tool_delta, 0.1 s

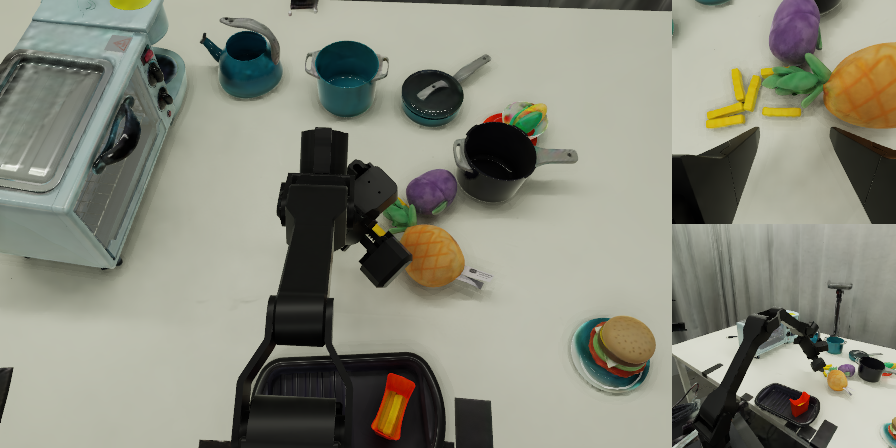R 43 706 388, 37 85 38, 64 6 -76, 65. Camera 769, 0 87 49, 100 0 0

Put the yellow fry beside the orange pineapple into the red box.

R497485513499503503501
